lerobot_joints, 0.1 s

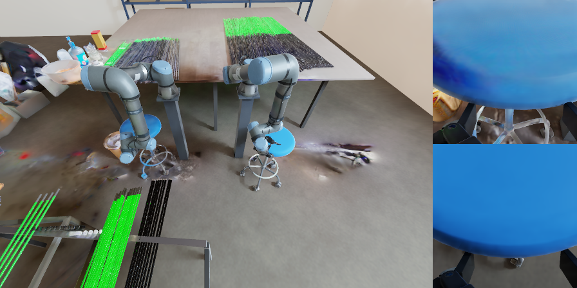R joints -253 -151 -117 -21 115 -130, -395 -400 -280, 40 -32 -86, -63 -78 0, 88. L joints 79 -158 -103 -68 74 169, -243 565 -278, 86 11 -50, 13 -99 0, 87. Camera -1160 -15 759, 65 -2 -76, -4 -100 0
{"right_j1.pos": -253.3, "right_j2.pos": -151.4, "right_j3.pos": -116.7, "right_j4.pos": -20.8, "right_j5.pos": 115.0, "right_j6.pos": -129.6, "right_grip.pos": 100, "left_j1.pos": 78.5, "left_j2.pos": -157.8, "left_j3.pos": -103.3, "left_j4.pos": -67.8, "left_j5.pos": 73.5, "left_j6.pos": 169.5, "left_grip.pos": 100}

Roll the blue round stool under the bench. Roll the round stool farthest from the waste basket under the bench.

{"right_j1.pos": -244.6, "right_j2.pos": -151.7, "right_j3.pos": -118.8, "right_j4.pos": -17.2, "right_j5.pos": 116.4, "right_j6.pos": -125.8, "right_grip.pos": 100, "left_j1.pos": 76.5, "left_j2.pos": -157.2, "left_j3.pos": -107.7, "left_j4.pos": -63.6, "left_j5.pos": 71.8, "left_j6.pos": 168.4, "left_grip.pos": 100}
